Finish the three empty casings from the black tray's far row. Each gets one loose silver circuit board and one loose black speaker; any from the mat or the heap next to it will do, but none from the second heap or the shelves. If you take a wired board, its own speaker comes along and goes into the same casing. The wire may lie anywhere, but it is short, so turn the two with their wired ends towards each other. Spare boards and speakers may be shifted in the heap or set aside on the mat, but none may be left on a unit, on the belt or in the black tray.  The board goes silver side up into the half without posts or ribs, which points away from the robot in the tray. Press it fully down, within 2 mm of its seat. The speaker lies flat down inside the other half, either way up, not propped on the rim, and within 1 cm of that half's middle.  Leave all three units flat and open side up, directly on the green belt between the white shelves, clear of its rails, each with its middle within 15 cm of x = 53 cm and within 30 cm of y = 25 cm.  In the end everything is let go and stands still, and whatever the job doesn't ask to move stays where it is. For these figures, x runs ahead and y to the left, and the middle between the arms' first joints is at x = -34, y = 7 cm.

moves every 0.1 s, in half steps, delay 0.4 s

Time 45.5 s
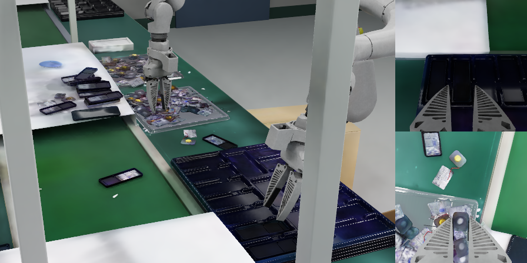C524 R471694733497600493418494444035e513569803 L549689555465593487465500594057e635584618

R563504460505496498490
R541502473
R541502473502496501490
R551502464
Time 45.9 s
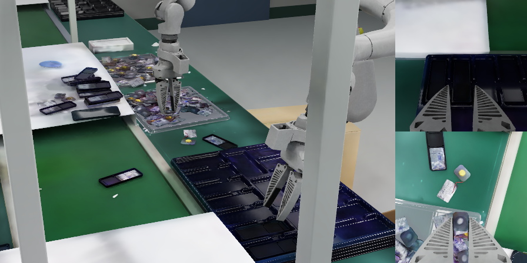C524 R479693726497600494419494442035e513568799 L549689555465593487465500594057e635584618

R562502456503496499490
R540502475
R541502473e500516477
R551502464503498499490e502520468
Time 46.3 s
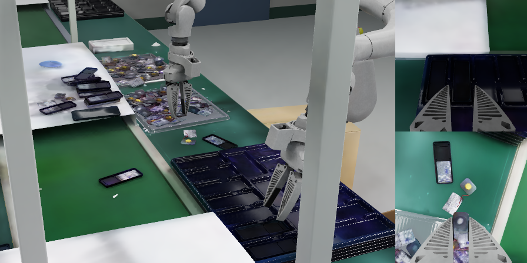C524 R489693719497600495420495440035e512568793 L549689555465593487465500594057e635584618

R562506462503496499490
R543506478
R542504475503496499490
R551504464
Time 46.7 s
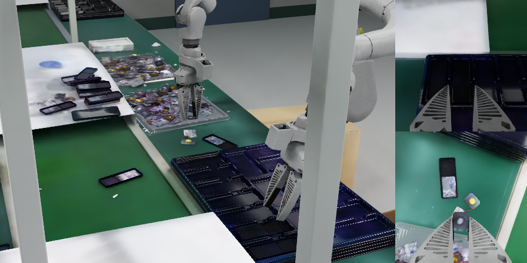C524 R498693712498600496421496438035e513570787 L549689555465593487465500594057e635584618

R558504460504496500490
R540506475
R531514480e508524475
R526520482
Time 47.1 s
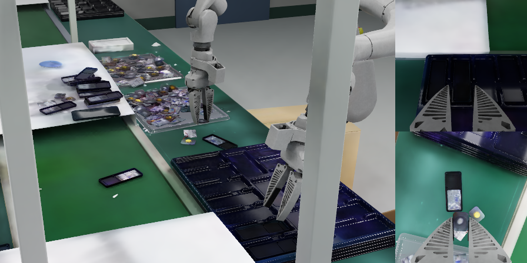C524 R508693706499600498423498436035e514572781 L549689555465593487465500594057e635584618

R522524487
R518520488500498500490
R515516489
R513512490
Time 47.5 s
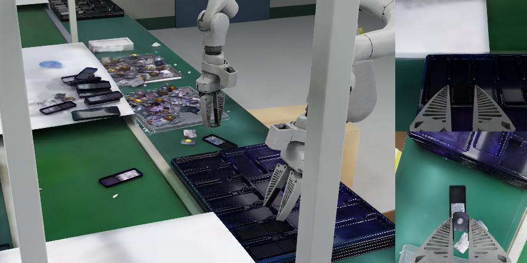C524 R516695700499600499424499435035e516575773 L549689555465593487465500594057e635584618

R509508493
R507508494
R507508494
R507506494
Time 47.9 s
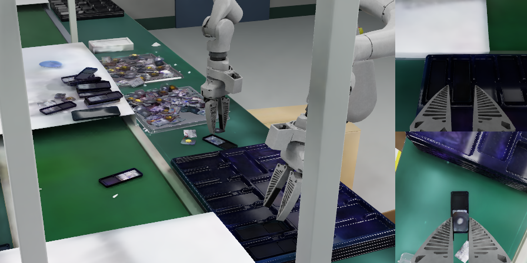C524 R520699698499600499425499434035e517579770 L549689555465593487465500594057e635584618

R508506495503500499490
R505504498
R503504499
hold
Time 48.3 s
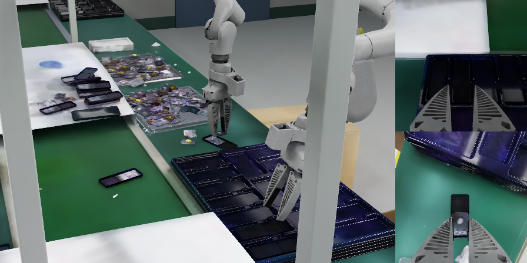C524 R521700696499600499425499434035e517580769 L549689555465593487465500594057e635584618

hold
hold
hold
hold
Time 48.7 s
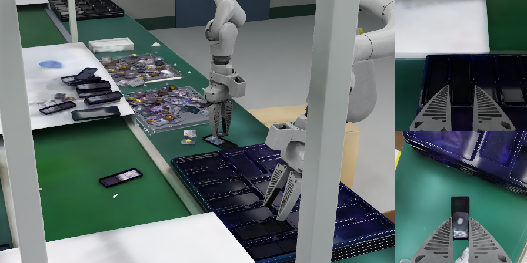C524 R522701695500600500425500434035e518581767 L549689555465593487465500594057e635584618

R509504493503500499490 L493518497
R517506483505500498490 L487534495
R521506480506500496490 L483534493
R515504484 L485522494
R511508487503498497490 L489514496
R510512491 L494510498
R508514490 L497508497
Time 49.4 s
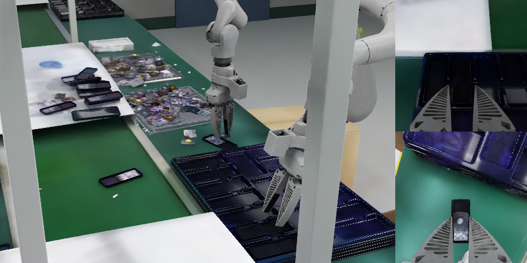C524 R524701694501600503425502434035e519582764 L548694555466593487465500594057e633586618

R507512494503500499490 L499508497
R506512496 L500506496
R503510497 L501508496
R503510499 L502512494
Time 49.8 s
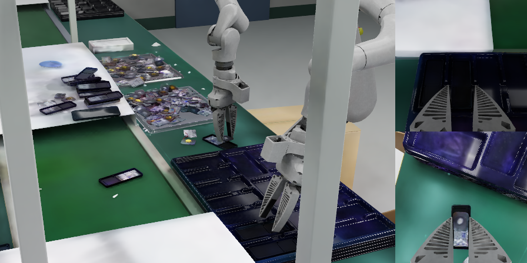C524 R526703691503600505425505434035e522583760 L547697555465593488465499594057e631588618

R500508500 L501512496
R498506499 L501508496
R496504499 L502504494e502512501
L500500494e502510501
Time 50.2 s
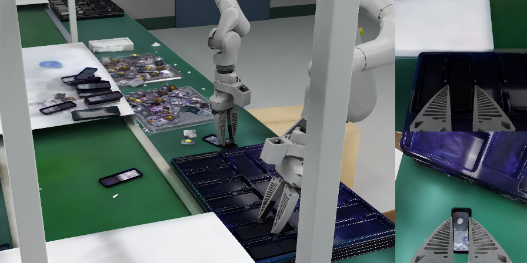C524 R527705691503600506425506434035e523585758 L547698555465593488465499594057e631589618

L505508504
L506506502
L504504500
hold
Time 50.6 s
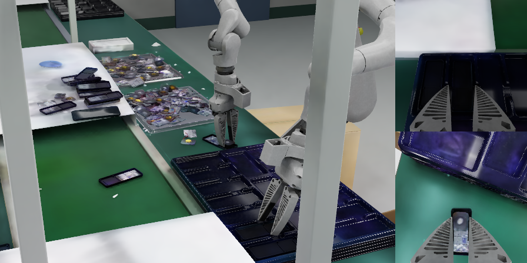C524 R527706691503600506425506434035e523586758 L546699554464593487465500594057e631590618

hold
hold
R500500500500500500516 L501498498500498500493
R500500500500500500516 L501498498500498500493
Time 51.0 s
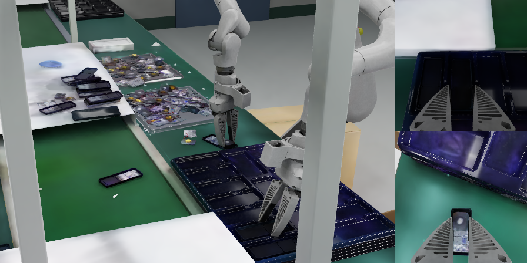C524 R527706691503600506425506434035e523586758 L547700555465593487465499594057e631591618

R500500500500500500513 L500500500500500500486
L499500502500500500486
L500500500500500500486
L500500500500500500493
L500500500500500500493
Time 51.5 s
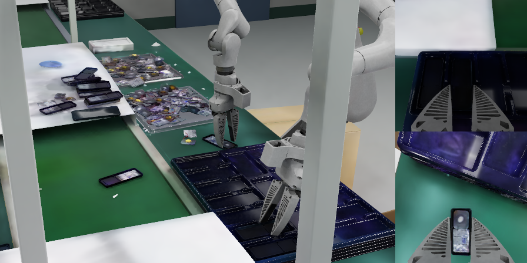C524 R527706690503600506425506434048e523586758 L547699554465593487464499593049e631591618

R499462508500504500500 L496472511500502500493
R498426516500508500500 L492442521
R489430528499516502500 L484444541500506500490
R482458540500522504500 L480464557500512500490
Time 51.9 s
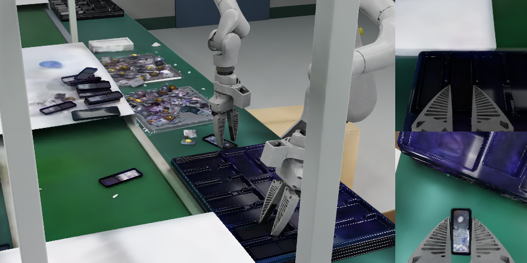C524 R527706690503600506425506434049e523585758 L547699554465593487464500593049e631590618

R483474549501526503500 L478476567501514498490
R489480534499518502500 L488484547501508498490
R491490535499518502500 L483492549500512500490
R496496543502520501500 L481498561500516500490
